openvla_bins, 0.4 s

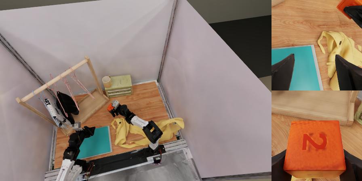R -216 168 1267, -84 -29 47, 51 -71 48, 62. L -366 305 1130, 19 -58 79, 88 -26 -40, 62. Camera 1334, 0 -56 -83

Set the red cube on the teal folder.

100 165 118 129 122 118 59 99 139 94 108 97 137 209
